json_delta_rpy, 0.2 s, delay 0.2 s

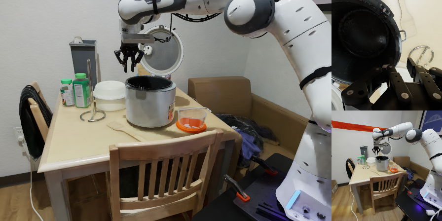R 769 144 284, 13 -4 -99, 26 97 0, 29. Camera -63 650 506, 68 -62 -40, -65 -75 5

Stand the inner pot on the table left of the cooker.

{"arm": {"position": {"x": 1.9, "y": 0.9, "z": -24.0}, "rotation": {"roll": 0.3, "pitch": 1.3, "yaw": 0.0}}}
